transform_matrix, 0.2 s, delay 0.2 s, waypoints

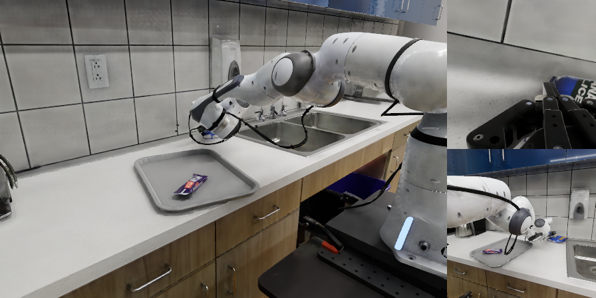R 922 -147 42, 85 -10 -52, 5 -96 26, 0. Camera -122 649 397, 71 -63 -32, -67 -75 0
matrix: 0.530 0.048 0.847 0.922 0.245 -0.965 -0.099 -0.147 0.812 0.260 -0.523 0.042; gripper: 0.000

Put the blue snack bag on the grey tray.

matrix: 0.520 0.037 0.854 0.924 0.241 -0.965 -0.105 -0.148 0.820 0.261 -0.510 0.033
